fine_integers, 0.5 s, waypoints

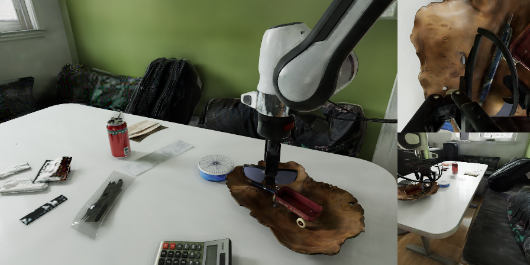R 551 82 64, -1 -1 -100, -59 81 0, 59. Camera 238 556 439, 71 -57 -42, -63 -77 -3
55108,8243,6425,9644,-29798,35,5860

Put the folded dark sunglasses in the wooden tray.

55935,8299,5036,9787,-29837,7,1856
